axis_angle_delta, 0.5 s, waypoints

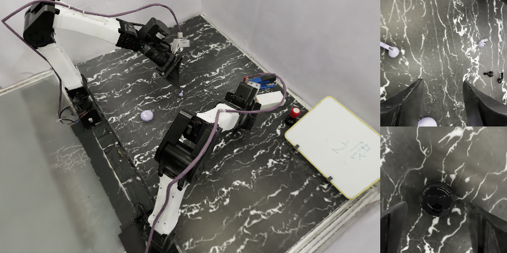R 458 -104 54, 58 34 -74, 50 -86 0, 70. L 336 125 120, 52 -51 -68, -14 -84 52, 46. Camera 13 -445 831, 30 45 -84, 83 -56 0

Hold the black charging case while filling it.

right position: 0.0 0.2 -2.3; rotation: 0.32 0.75 -0.59 0.3; gripper: 7.0
left position: 0.0 0.0 0.0; gripper: 4.5
